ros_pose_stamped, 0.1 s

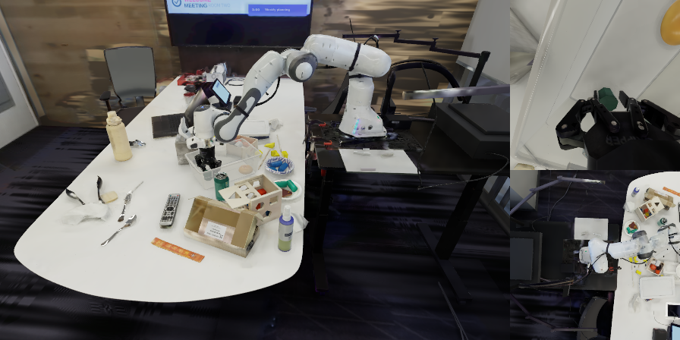R 704 193 21, -1 1 -100, -91 42 1, 54. Camera 416 1377 838, 5 -83 -55, -100 -5 0
pose: {position: {x: 0.7035, y: 0.1925, z: 0.0211}, orientation: {x: 0.536, y: -0.844, z: -0.005, w: 0.001}}
gripper: {position: 0.0543}

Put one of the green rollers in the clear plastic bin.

pose: {position: {x: 0.7058, y: 0.1917, z: 0.0251}, orientation: {x: 0.537, y: -0.844, z: -0.004, w: 0.003}}
gripper: {position: 0.0540}
